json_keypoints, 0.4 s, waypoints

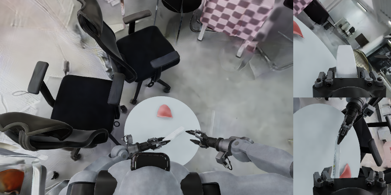R 287 -227 192, 39 68 -62, 44 46 77, 73. L 291 -116 86, 32 -94 -12, -54 -29 79, 49. Camera -4 9 1279, 43 0 -90, 1 -100 0
{"right": {"points": [239.9, -307.8, 266.6, 266.7, -247.8, 156.0, 307.6, -205.7, 227.5]}, "left": {"points": [252.4, -2.9, 101.0, 272.0, -125.6, 113.3, 309.5, -105.6, 58.8]}}

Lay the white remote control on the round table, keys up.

{"right": {"points": [227.7, -314.4, 216.6, 266.4, -223.3, 134.1, 283.0, -198.2, 222.6]}, "left": {"points": [220.6, -5.1, 132.6, 262.6, -115.8, 166.0, 270.7, -115.6, 112.3]}}
